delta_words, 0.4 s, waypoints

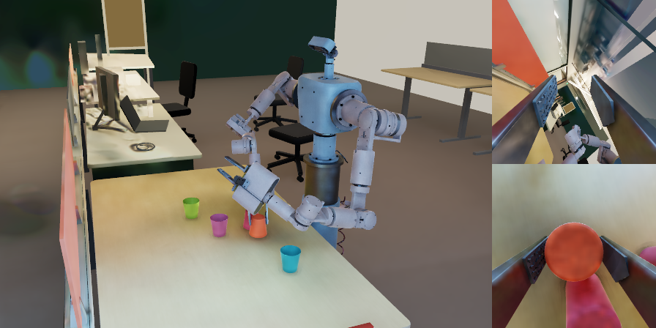R 52 867 1669, 6 90 -44, -99 1 -10, 63. L -71 524 1424, -76 -42 50, 51 -86 5, 43. Camera 932, 0 34 94, 100 0 0

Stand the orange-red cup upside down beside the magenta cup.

R down 6 away 1 tipaway 0 close 18 L right 0 open 1
